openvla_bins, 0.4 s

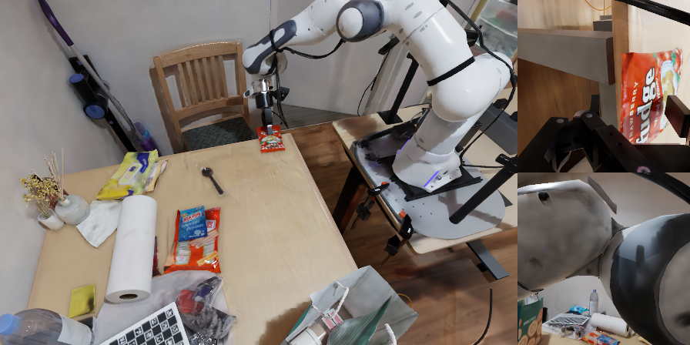R 43 -162 1151, 14 99 4, 9 3 -100, 64. Camera 788, 0 -64 -77

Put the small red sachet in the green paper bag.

129 123 113 128 128 128 34
